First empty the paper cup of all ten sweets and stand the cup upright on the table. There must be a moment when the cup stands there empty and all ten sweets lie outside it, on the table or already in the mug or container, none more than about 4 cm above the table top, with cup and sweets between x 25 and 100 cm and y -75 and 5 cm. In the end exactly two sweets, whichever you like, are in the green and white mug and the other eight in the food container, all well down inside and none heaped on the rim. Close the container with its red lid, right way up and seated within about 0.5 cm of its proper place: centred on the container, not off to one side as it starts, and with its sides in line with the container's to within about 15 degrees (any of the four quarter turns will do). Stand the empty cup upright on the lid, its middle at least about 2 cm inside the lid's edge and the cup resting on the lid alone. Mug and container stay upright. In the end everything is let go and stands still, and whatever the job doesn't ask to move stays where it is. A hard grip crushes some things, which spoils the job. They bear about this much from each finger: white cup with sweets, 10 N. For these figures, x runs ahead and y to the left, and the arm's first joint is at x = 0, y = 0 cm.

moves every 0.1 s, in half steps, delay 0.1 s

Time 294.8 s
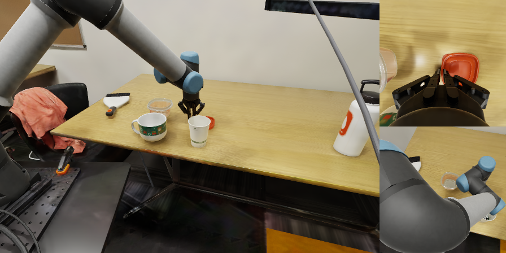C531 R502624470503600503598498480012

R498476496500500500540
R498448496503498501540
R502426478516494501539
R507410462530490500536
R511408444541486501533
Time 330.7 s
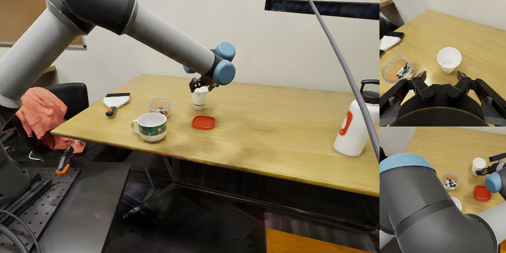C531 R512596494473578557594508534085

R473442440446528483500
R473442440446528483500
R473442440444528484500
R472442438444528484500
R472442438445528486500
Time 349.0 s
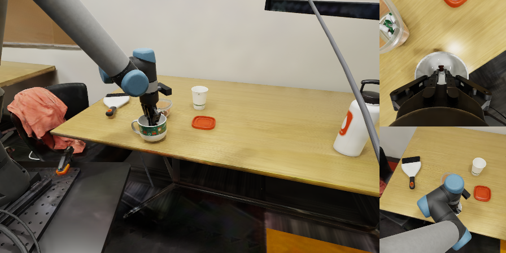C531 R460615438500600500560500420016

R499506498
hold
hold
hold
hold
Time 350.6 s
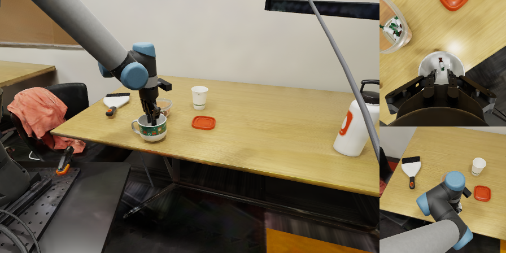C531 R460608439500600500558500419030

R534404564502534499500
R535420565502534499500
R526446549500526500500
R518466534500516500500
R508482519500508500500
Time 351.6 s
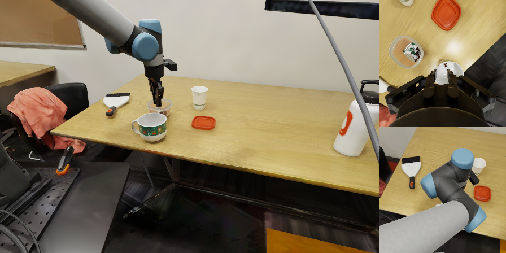C531 R465593449500600500543500410030

hold
R497508520500502500500
R491522573500508500500
R476542639500516500500
R455562698500522500500
R437574723500524500500
R434570700500522500500
R448554645500516500500
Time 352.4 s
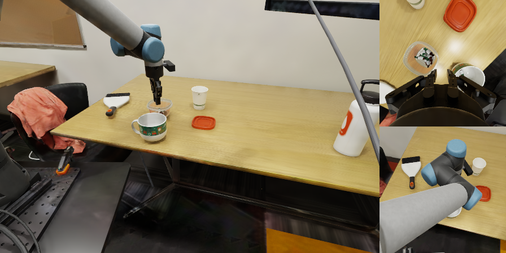C531 R461599469500600500536500407030

R464534589500510500500
R480520547
R489510522
R496504509
R497502504
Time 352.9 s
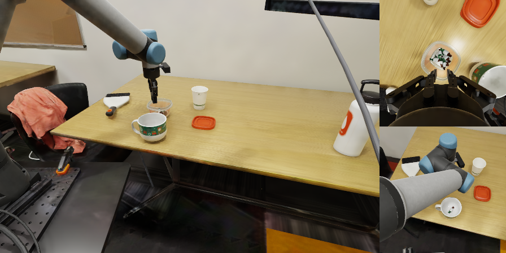C531 R456605484500600500531500405030

hold
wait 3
R504506500496494502500
R509522500488480507500
R515540499475462513500
R520558496467446520500
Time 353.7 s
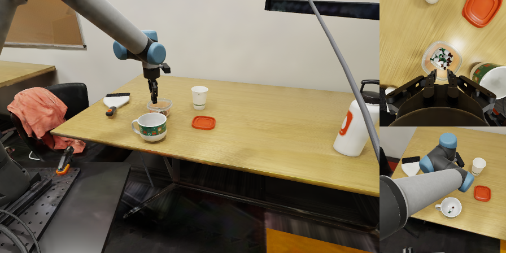C531 R456606484499600498533499406030

R520564494462438522500
R517556493467446522500
R511540494475460518500
R507524496485476510500
R504512498492486506500
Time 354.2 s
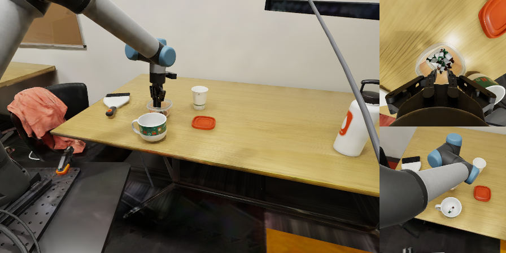C531 R458614484492598481557489419030

R504506498496494502500
hold
hold
hold
hold
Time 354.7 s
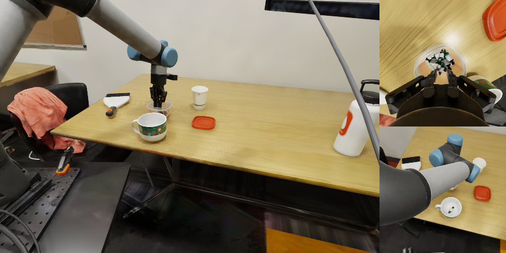C531 R459615483491597478560488421030

hold
R499502498500500500493
R499504498500500500493
R499506498500500500493
R499506498
R499508498
R499508498
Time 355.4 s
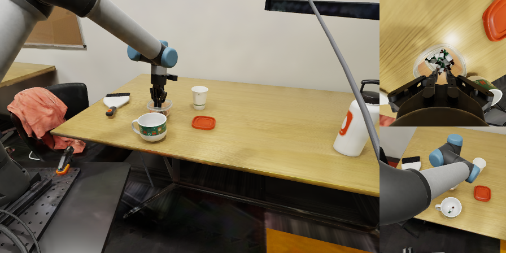C531 R459615483491597478561488421023

R498510496
R498510496
R498510496
R498510496
R498510496
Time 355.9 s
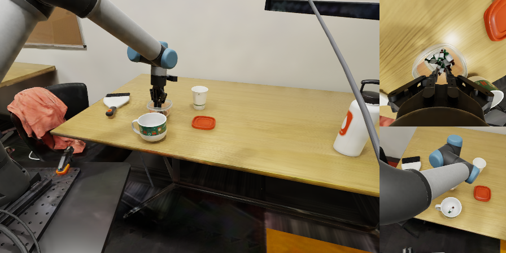C531 R459616483491597478561488421023

R498510496
R499510498
R499510498
R499510498
R498510496
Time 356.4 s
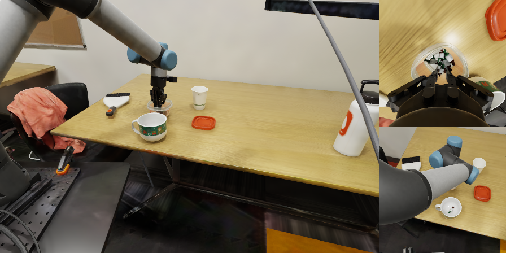C531 R459618483491597478561488421023

R498510496
R498510496
R498510496
R498510496
R498510496
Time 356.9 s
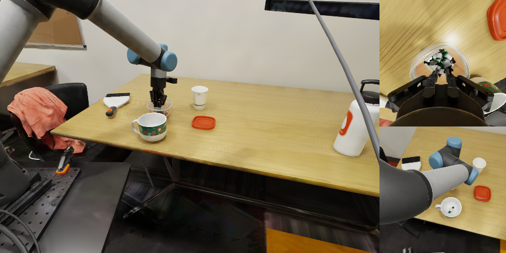C531 R458619482491597478561488421023

R498510496
R500510496
R500510496
R500510496
R500510496
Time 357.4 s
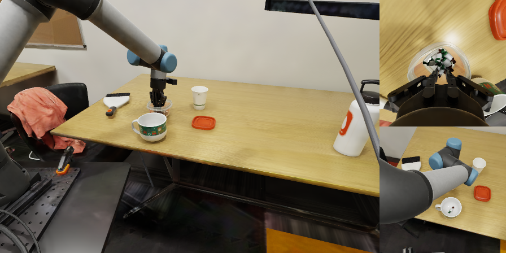C531 R458620482491597478561488421023

R501510497
R501508497
R499506498
R499506498
R500500500
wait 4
R500502500500500500478
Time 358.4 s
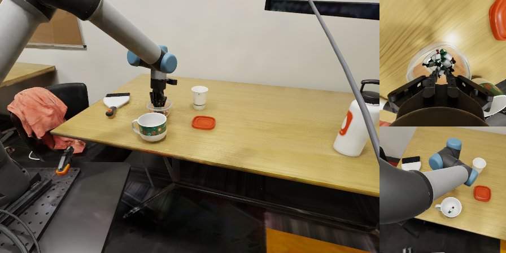C531 R458620482491597478561488421023

R500502500500500500478
R500500500500500500478
hold
R500500500500500500487
R500500500500500500490
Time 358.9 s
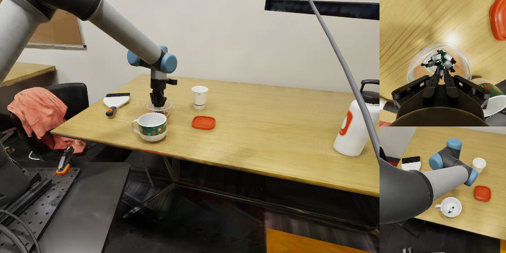C531 R458620482491597478561488421010

R502484504500500500490
R501468506500500500490
R503454510
R504444512
R503450510
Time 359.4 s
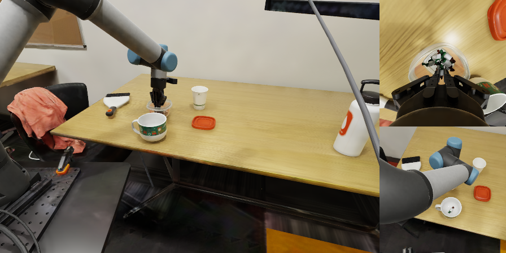C531 R458618482491597477561488421010

R502462508
R501474506
R501482506
R502486504
R502488504
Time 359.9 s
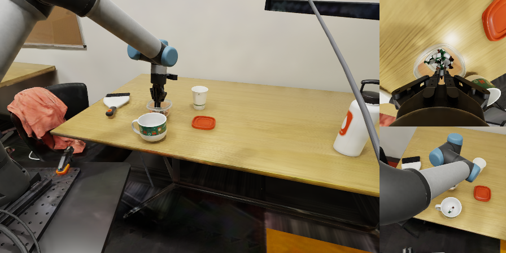C531 R459614483491597477561488422010

R501492502
R501496502
hold
hold
hold
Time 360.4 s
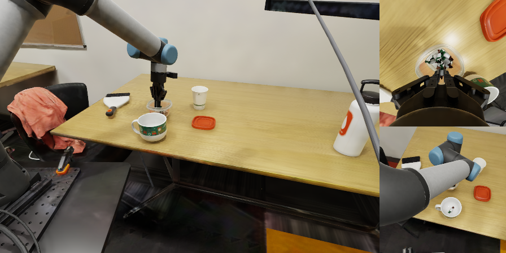C531 R459613484491597478561488421010

hold
R500488500510500497490
R501476502519502492490
R501450497532502488490
R501430493543502482490
R503408458539502484490
R503390424532502488490
R504382392520502491490
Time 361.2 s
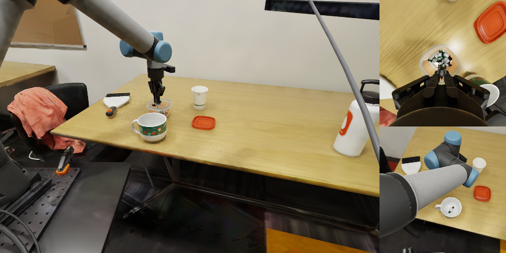C531 R459605483497600493559496420010

R503378369512500496490
R502408393
R500410389
R499412387
R499416392
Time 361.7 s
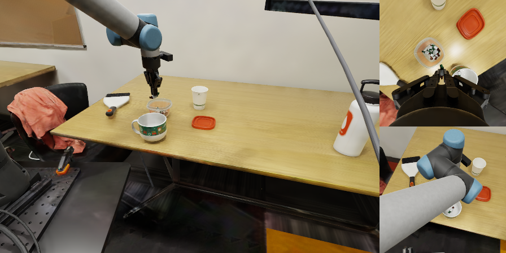C531 R460588467500600501559501419010

R500422398
R498444424
R498466449
R497482470
R498494483
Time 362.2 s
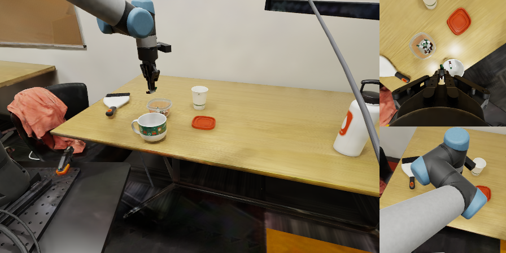C531 R460578454500600501559501419010

R499498489
R499502494
R500502496
hold
hold
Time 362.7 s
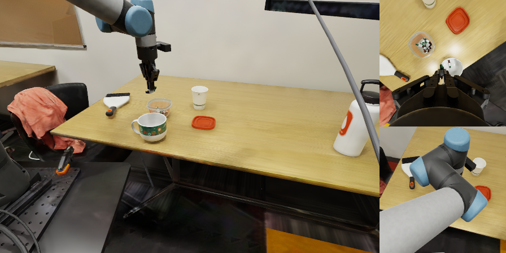C531 R460577453500600501559501419010

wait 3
R503518496
R509564484
R514624463
R513678439
R505710420
R494708412
